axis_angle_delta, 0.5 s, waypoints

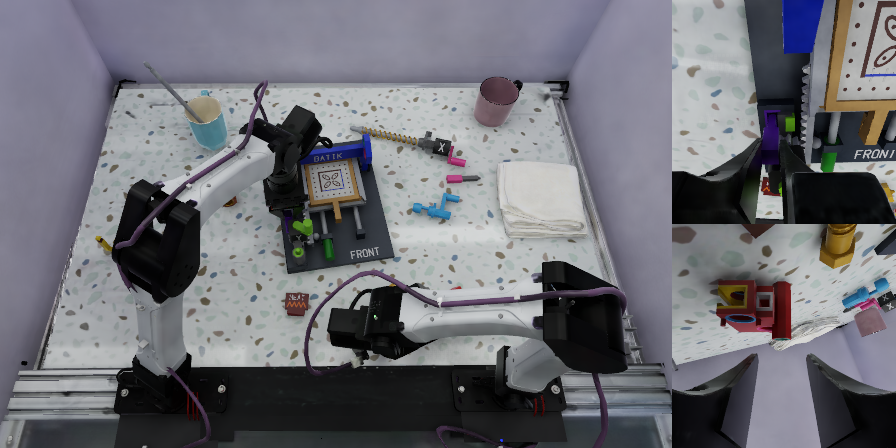R 136 -161 87, 48 -30 -82, 83 46 31, 48. L 337 104 79, 24 4 -97, 14 -99 0, 15. Camera -168 10 949, 48 0 -88, -1 -100 0

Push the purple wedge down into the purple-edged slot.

right position: 0.0 0.0 0.0; rotation: 0.69 0.69 -0.20 0.1; gripper: 4.7
left position: 0.3 0.1 -1.1; rotation: -0.60 0.55 0.58 1.4; gripper: 0.0
